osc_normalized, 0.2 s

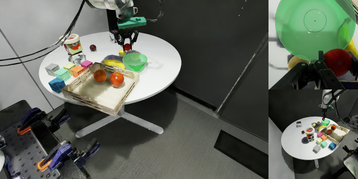R 741 94 136, 2 -2 -100, -85 53 -2, 41. Camera 205 -412 490, 56 48 -68, 64 -77 -1

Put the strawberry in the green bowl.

[-0.002, -0.079, 0.011, -0.008, 0.005, -0.009, 0.99]
